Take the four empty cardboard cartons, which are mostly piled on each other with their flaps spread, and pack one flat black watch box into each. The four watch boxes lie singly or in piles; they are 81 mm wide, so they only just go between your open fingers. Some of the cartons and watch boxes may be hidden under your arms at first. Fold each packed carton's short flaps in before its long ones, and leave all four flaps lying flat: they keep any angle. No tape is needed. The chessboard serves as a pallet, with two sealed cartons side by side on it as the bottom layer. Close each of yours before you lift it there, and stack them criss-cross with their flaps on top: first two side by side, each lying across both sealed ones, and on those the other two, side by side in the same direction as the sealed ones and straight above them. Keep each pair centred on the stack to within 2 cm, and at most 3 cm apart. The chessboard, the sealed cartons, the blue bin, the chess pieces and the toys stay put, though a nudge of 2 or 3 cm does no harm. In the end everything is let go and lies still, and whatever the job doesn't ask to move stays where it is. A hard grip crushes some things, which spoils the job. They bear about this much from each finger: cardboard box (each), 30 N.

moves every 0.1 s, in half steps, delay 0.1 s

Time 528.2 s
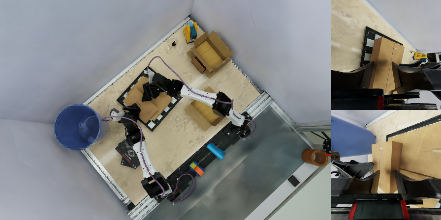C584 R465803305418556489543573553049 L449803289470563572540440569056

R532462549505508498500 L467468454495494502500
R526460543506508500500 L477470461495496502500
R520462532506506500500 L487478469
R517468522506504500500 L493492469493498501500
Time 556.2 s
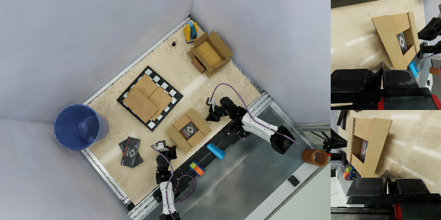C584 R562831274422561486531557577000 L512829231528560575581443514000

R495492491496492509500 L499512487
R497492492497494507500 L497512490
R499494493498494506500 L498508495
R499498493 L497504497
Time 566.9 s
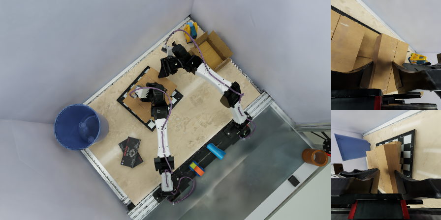C584 R490793337419559493549572549049 L479796318459566562536449578059

R483492441488480508500 L519468529518510492500
R485492447486482507500 L522468530518510492500
R487492452486484507500 L527468530518510492500
R487492452487484506500 L530468532518510492500
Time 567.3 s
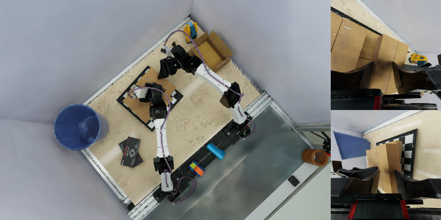C584 R489793336419559492548572550049 L478796318459567562536449578059

R487492452487484506500 L530468532518510492500
R484510465493486508500 L515480527519504497500
R480530481497490507500 L499492523520500499500
R474540473494488509500 L506506524520502497500
R471550465493486508500 L514516523521506496500
R478548470493488506500 L513516512514504497500
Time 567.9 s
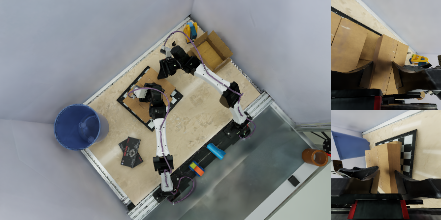C584 R488797336420559492548572551049 L476801318458566562536449578059

R486536477495492507500 L507510505511502500500
R491524484498494506500 L501502496506500500500
R498526488497496503500 L497512486499498502500
R504522491496498499500 L493516480496496500500
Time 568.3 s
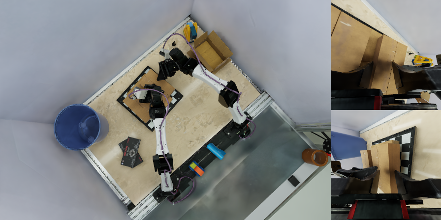C584 R488803336420559491548572551049 L476806318457566562535449578059

R509522495 L487518473493496501500
R516518498 L483514472493496501500
R521518502494498498500 L482512469493498501500
R527514509494498498500 L487510467492498499500
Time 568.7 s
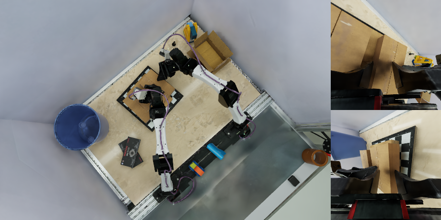C584 R488804336420559491548572551049 L476806318457565563535448578059

R530508516494498500500 L487506462490500498500
R527508517494500500500 L489494457486500499500
R524510520 L489484452483500500500
R522510522 L488452459487504499500
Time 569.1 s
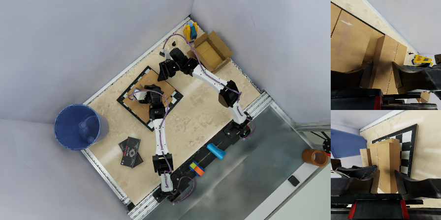C584 R488804335420559489546573551049 L476806317458565563535448577059

R521512523499506497500 L487422467494508500500
R520512525499506497500 L461404448509516499500
R521512528500508496500 L433394426522522498500
R521514528500508496500 L405414387522524498500
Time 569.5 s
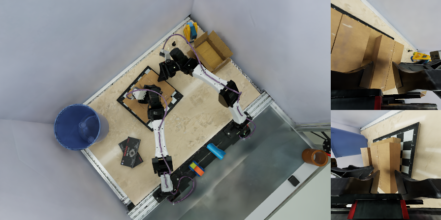C584 R488804334420558487545574550049 L475801314464567565538447576059

R517514522500506496500 L387436373522524498500
R515512521501506496500 L381474371517520500500
R514512519501506496500 L384508370511518500500
R508512512 L420548408502506501500
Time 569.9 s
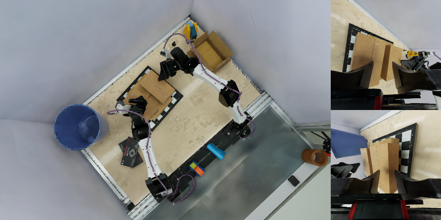C584 R490804336420558488546574549049 L457791295471560574541437567059

R505510504 L452570447497496503500
R499504502 L494570476493498501500
L515568484489500500500
R497498503 L513554484489500500500
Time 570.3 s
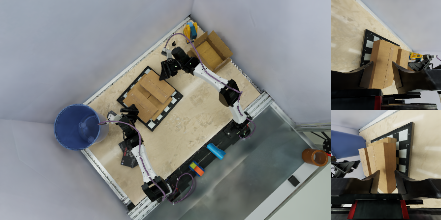C584 R491806337420559488548573548049 L448798287470560574539436567059

R497496501 L507548483487500499500
R496496500 L505544483487500499500
R496496499 L503542482489500500500
R498496499 L503540482489498500500
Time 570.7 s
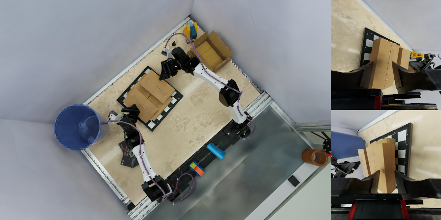C584 R491806337421560490549573549049 L448800287471560575539436566059

R497494501 L503538482489498500500
R497494501 L503534482489498500500
R497494501 L501524487491498501500
R497494501 L499516491494498500500
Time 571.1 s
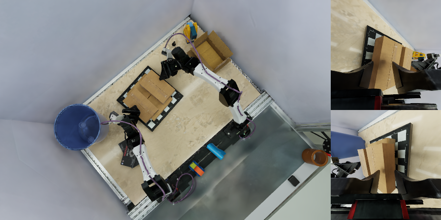C584 R491806337421560490549572549049 L449803286471562573539438568059

R499494502 L500510496
R497494501 L500508496
R497494501 L500506496
R498494499 L501504496
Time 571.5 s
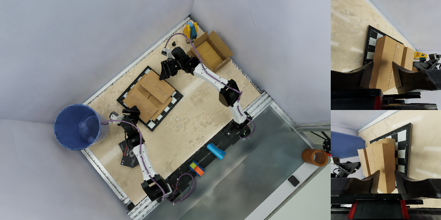C584 R491806337421560490549572549049 L449804285470563572539439569059

R499496502
R499496502
R500496500
hold
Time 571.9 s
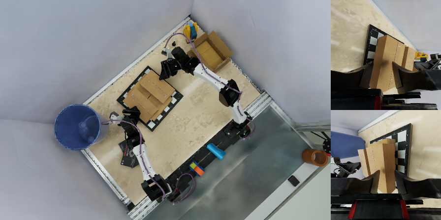C584 R491806337421560490548572549049 L449805285471564571539440570059

R498496499
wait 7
R488488487497496503500 L509494506504498501500
R476480473491494505500 L519494512504496501500
R465482464494496504500 L533494526
R458496453493498501500 L542494536504498500500
R462512444492498499500 L536492540
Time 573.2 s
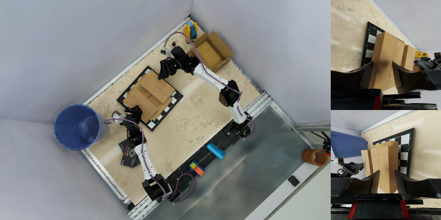C584 R488802337419558490546573551049 L452805286470564571539441570059

R464514449493498497500 L533492541504500500500
R483518463493498495500 L526492532505504498500
R499520471492496493500 L520490519505506498500
R517520485488496491500 L505488498501508496500
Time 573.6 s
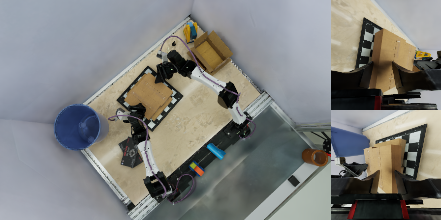C584 R484802331419557488544574552049 L456807289469565570539442571059

R529520492487496488500 L500486485500508496500
R535494514490500492500 L480462475503506497500
R538468535493502495500 L466436467507502499500
R529468535 L464432471508500501500
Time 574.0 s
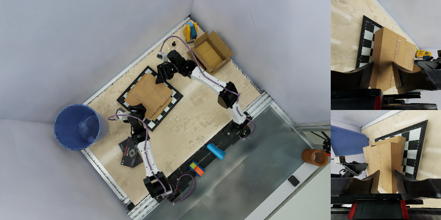C584 R486801331420558486545573551049 L456807288472566570540442571059

R524484527 L471434480509498504500
R518518503491500494500 L485442494509500504500
R513530488488498491500 L494454500507502503500
R510530487490496492500 L494456500507502503500
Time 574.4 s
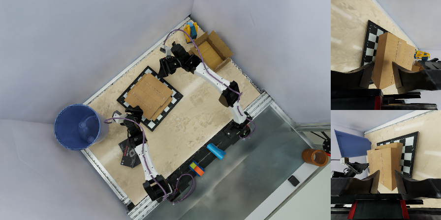C584 R488794337418556490544573552049 L453804285471566569538442572059

R508530486490496492500 L493454501509502504500
R507528488490498492500 L490456503509502504500
R505524493493498495500 L491464501507500503500
R503518497495500496500 L491478501
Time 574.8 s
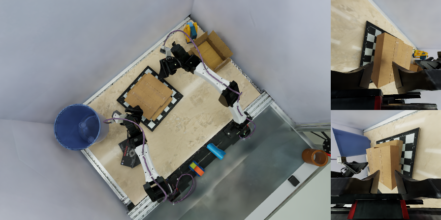C584 R489796336419558488545574550049 L453800285471564571540440570059

R501512498 L496498499
R501506498 L501510498
R501504498 L501512498
L501510498
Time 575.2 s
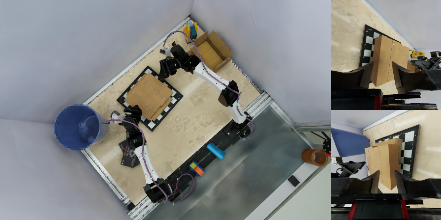C584 R489798335420559486546574549049 L452797285470563572540440569059

L501510498
R499496502 L501510498
R499496504 L500510500
R499496504 L500510500
R497496501 L500510500
R497496501 L500510500
R497496501 L500508500
R499496504 L500508500
R499496504 L501508498
R499496502 L500508500
R497496501 L500508500
R497496501 L500508500
R559496502504484495500 L520512445488528514500
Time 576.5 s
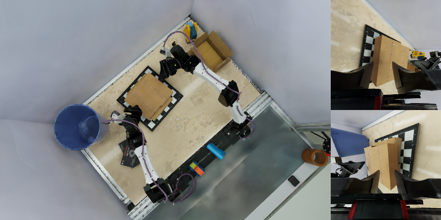C584 R489798335420559486546574549049 L452798285470563572540440569059

R620496501507466488500 L537516392475558529500
R645488508520452482500 L532520360468578543507
R652474518531446482500 L518496363471590555507
R623448521546442493505 L504494381478594560519
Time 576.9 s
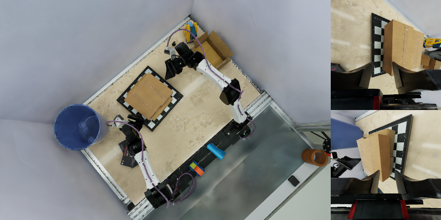C584 R502800338426564480545569557049 L454804271479570568559454566062

R602454515555440498505 L503516385474596561515
R604484505551440490505 L502536382468594558517
R611496501553440487500 L499540383468594558508
R640476511564432480500 L494536386470594559505
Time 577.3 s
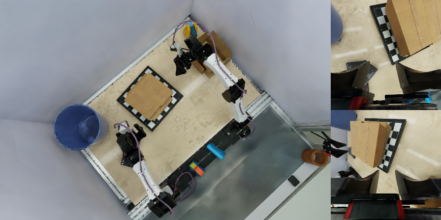C584 R515795343432570479527551581053 L452807254487575565590481539083

R669454520574424476500 L491534387470594559500
R685436522581416470506 L490532390470592559500
R689428524583412464506 L491532393469590556500
R682428523579412458505 L496528403477574547500
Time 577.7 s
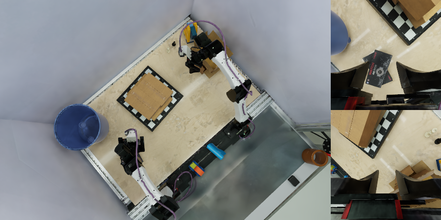C584 R535793347445582484502521598057 L449813236491582557599510501086

R675436525572414454500 L497526415483560536500
R655456523559426455500 L498518435492534520500
R636472522548438457500 L500512452499516508500
R615488509530448462500 L503502475502506501500
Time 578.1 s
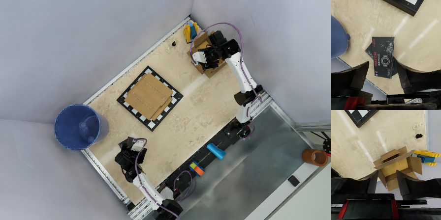C584 R557784353462593499468488594059 L446818223490586551594525476086

R600494497520456465500 L506498490503502497500
R592498500515456467500 L511492500
R591502504513454468500 L512492503
R591510510512462477500 L512492503
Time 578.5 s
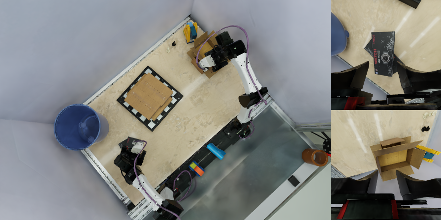C584 R570786356475597503447484583059 L445819221489586550593526475086

R594518507509470482500 L512492503
R583516492503484488500 L512492503
R566506485499494493500 L510492502
R541494484 L509494499
